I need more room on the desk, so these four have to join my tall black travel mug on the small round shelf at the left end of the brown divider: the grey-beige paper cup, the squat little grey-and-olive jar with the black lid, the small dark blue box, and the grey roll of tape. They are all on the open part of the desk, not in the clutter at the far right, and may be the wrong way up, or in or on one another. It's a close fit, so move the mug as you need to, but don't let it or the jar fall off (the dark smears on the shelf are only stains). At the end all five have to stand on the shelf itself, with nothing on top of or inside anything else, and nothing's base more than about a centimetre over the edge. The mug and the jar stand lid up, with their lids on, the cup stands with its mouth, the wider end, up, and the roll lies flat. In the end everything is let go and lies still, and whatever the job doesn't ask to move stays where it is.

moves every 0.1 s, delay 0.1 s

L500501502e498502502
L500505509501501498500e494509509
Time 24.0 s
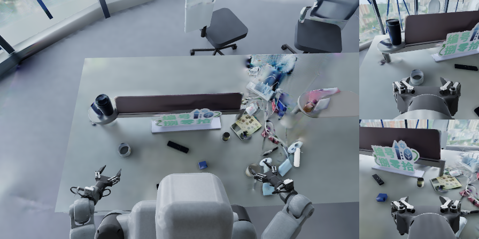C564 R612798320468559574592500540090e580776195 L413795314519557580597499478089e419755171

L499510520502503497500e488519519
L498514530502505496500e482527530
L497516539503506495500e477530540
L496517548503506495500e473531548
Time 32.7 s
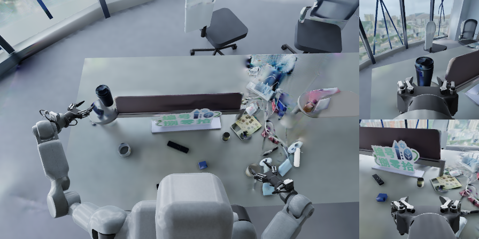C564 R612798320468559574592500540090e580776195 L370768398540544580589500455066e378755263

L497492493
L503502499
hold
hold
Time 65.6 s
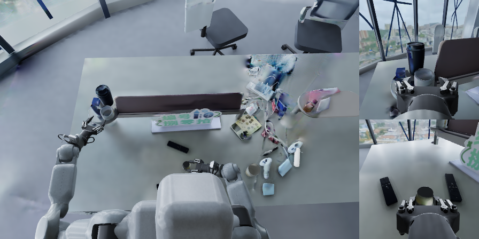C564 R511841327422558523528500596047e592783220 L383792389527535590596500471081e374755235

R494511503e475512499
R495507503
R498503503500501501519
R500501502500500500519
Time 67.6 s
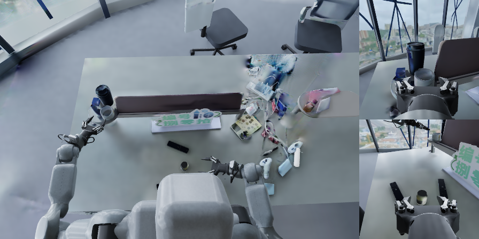C564 R536812320421556523528500596081e606770212 L383792389527535590596500471081e374755235

R530456490500500498509e529466490
R519475495500501498506e523473494
R509497496
R502502497
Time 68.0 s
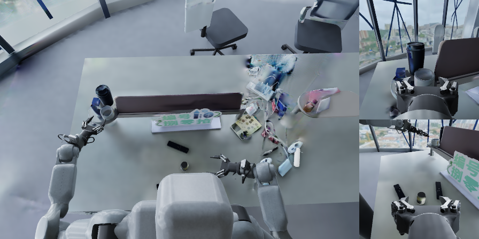C564 R544801318422557524528500596089e613762209 L383792389527535590596500471081e374755235

hold
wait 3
R510504505500506501500e494501492
R541514517500522504500e479502470
R589530520499542506500e458499444
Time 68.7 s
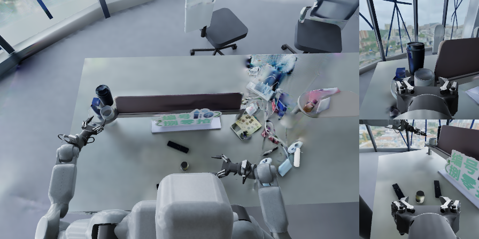C564 R550802322424555534541499591089e609761203 L383792389527535590596500471081e374755235

R638548497496556504500e442489427
R595536484496536501500e460490452
R605536456494536498500e458482454
R627530438495543494500e452476453
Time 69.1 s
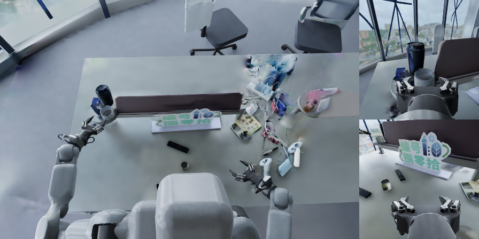C564 R594815321455555570585502553089e594757184 L383792389527535590596500471081e374755235

R589528444494529496500e465481467
R545513460496515498500e480488482
R521503484499507499500e491495493
R511503489499504499500
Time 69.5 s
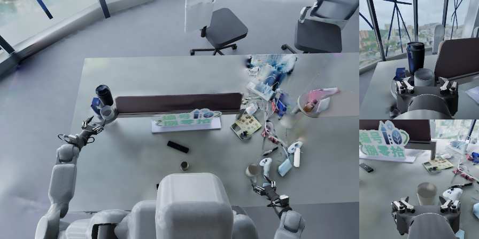C564 R622823304481562576597500524089e584752174 L383792389527535590596500471081e374755235

hold
hold
hold
hold
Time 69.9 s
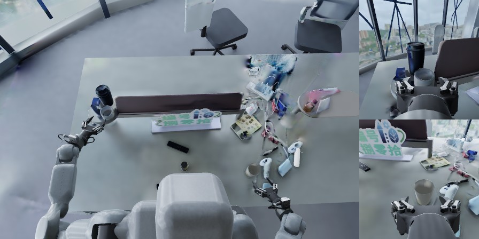C564 R622823303482562577597500523089e583752173 L383792389527535590596500471081e374756235

L511506498500502500500e502502500
L541520494498510501500e505508503
L584539485495520502500e510515508
L620550474494529503500e515521513
L644553459494537503500e519524518
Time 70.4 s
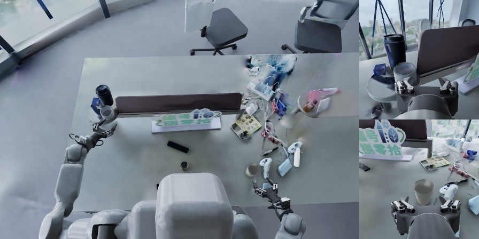C564 R622823303482562577597500523089e583752173 L412806383547542578585501448081e377760238

L654550442494542503500e522525522
L592526462497525502500e514515514
L588521454498526502500e514514515
L606529430498537506500e519516522
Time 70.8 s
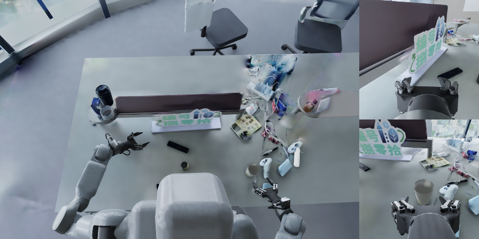C564 R622823303482562577597500523089e583752173 L456822364573550546553501415081e385768245

L621529410497542505500e525520525
L590520420499537505500e521515523
L559512439500528505500e516510519
L533505463501517503500e510505512
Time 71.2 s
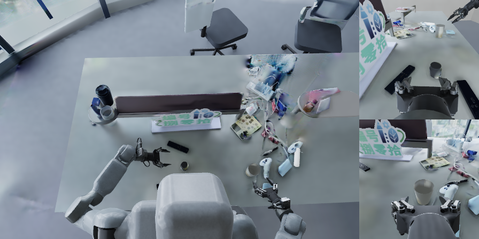C564 R622823303482562577597500523089e583752173 L495833331582557502503499400081e391773253

L514500485501507501500e504502505
L504499498
L502499501
L502499500
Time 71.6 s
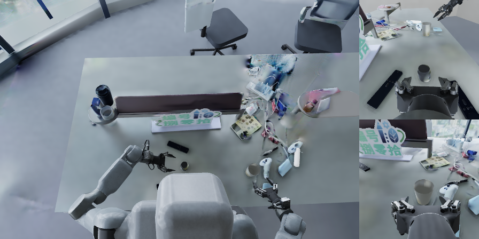C564 R622823303482562577597500523089e583752173 L499833328581558498497500400081e394775255

L502499500
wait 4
L512509500
L524518501
L522517500
L517516501
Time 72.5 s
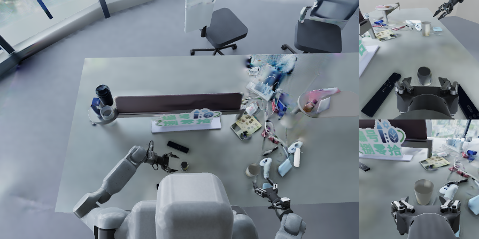C564 R622823303482562577597500523089e583752173 L506837327582558497496500400081e398777257

L518517502
L519515499
L514513500
L510511502
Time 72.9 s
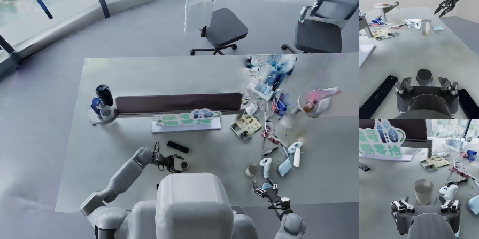C564 R622823303482562577597500523089e583752173 L513843328582558497496500400081e403780258

L509508501
L504505501500499500460
L500503501500499500460
L498502501500500500460
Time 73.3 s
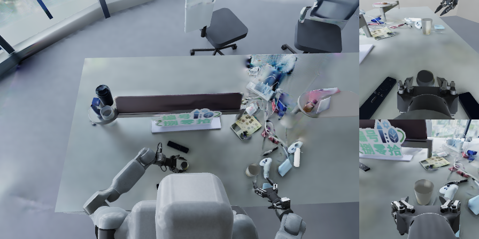C564 R622823303482562577597500523089e583752173 L516844328582558498497500400052e405781259

L498502500499500500479
L498502500499499500486
L499502500500499500486
L499502500500499500486
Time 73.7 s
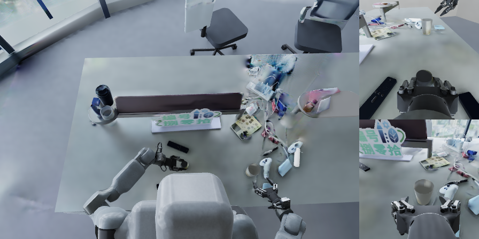C564 R622823303482562577597500523089e583752173 L516844328582557498497500400046e405781259

L499494499
L499486499
L500472500
L503461501
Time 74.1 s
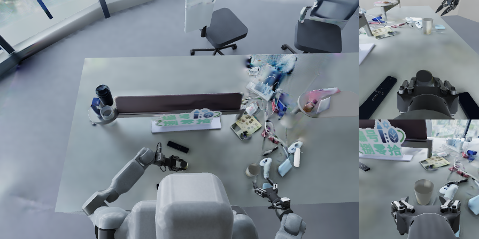C564 R622823303482562577597500523089e583752173 L514841327581558498498499400046e404781259

L503471502
L503486502
L501496500
L501496500
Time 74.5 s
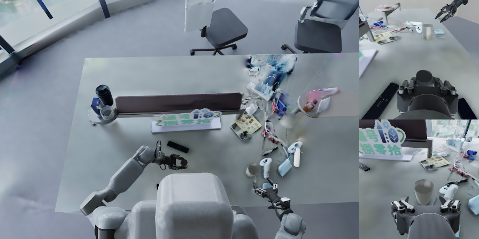C564 R622823303482562577597500523089e583752173 L515834328582558498498500400046e402780259

L501496500
L501497501
L501498501
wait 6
L492501507499498501490e498498501
L467505526498492502490e491495499
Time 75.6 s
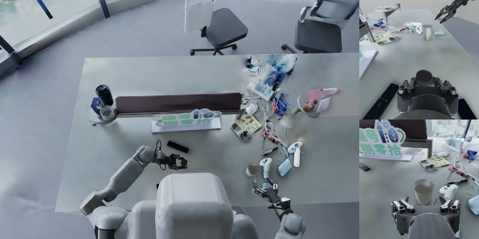C564 R622823303482562577597500523089e583752173 L515833328582557498498500400046e401779258

L428510551496483505490e481489494
L390512570495474507490e472483491
L362504577495468506490e467478487
L409502546497480504490e479486491
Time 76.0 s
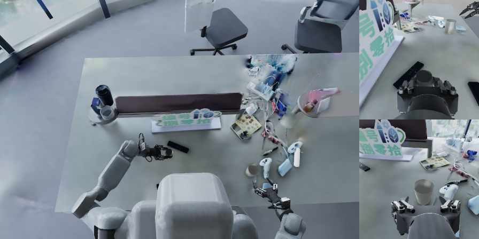C564 R622823303482562577597500523089e583752173 L476834353575562520530495405046e393774256

L396492544498478503490e479483491
L361474551499470501490e472476488
L381482541500476504490e477479490
L387471531501478502490e480480492
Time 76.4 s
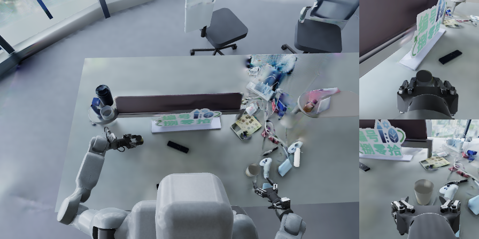C564 R622823303482562577597500523089e583752173 L429826372562565544560497420046e383765252

L371452528502474499490e478475489
L388462522503478502490e480478491
L407458513504482500490e485481492
L409453506504482497490e486481491
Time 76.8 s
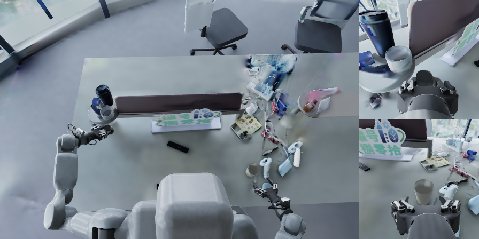C564 R622823303482562577597500523089e583752173 L392810379550561561579497439046e375756249

L395443507505480500490e483476491
L438464501503488500490e490486494
L478490498501495500490e497496497
L495500498
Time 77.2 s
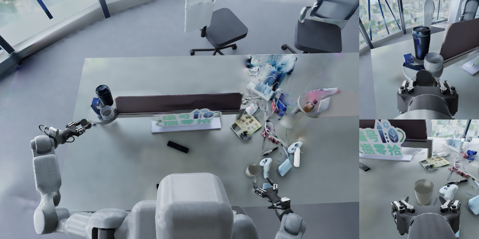C564 R622823303482562577597500523089e583752173 L363793381537557573589501455046e372751247

L499504498
L498502499
L498502499
L498502499
L499502499
hold
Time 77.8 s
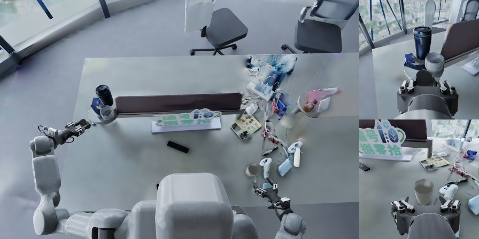C564 R622823303482562577597500523089e583752173 L363794381537558573589500455046e372751247

hold
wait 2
L506502513
L513505527
L517505529
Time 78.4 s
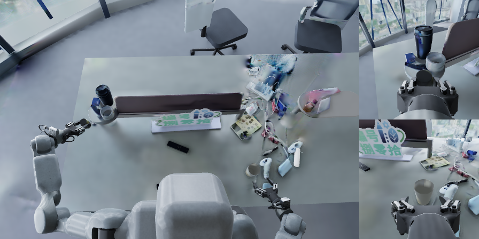C564 R622823303482562577597500523089e583752173 L365795386536558573589501455046e373752250

L516507528
L514509530
L514513524
L509516516
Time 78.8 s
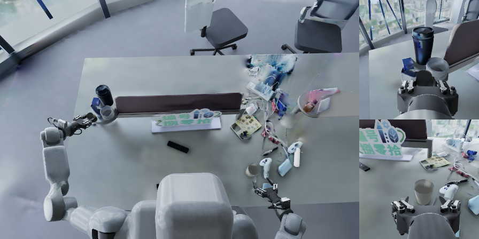C564 R622823303482562577597500523089e583752173 L371799396537558573589500455046e377755260

L503516508
L503514505
L501511502
L501509502
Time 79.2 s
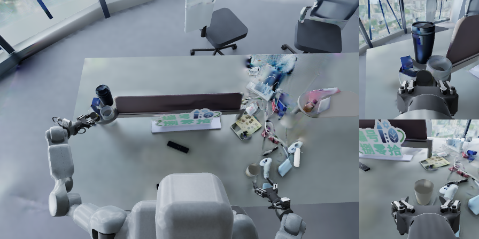C564 R622823303482562577597500523089e583752173 L372805398536558573590500455046e379757263

L501505501500500500520
L502503501500500500520
L502503500499501500516
L502503500
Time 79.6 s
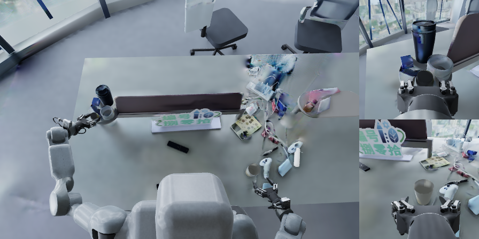C564 R622823303482562577597500523089e583752173 L371805399536558573589500455064e380757264

L502502500
L503502500
L502502500
L498497494
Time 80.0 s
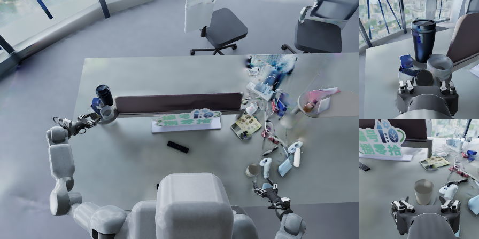C564 R622823303482562577597500523089e583752173 L372806399537558573589500455064e379757263

L495492488
L488484480
L486478474
L484470470500500500507
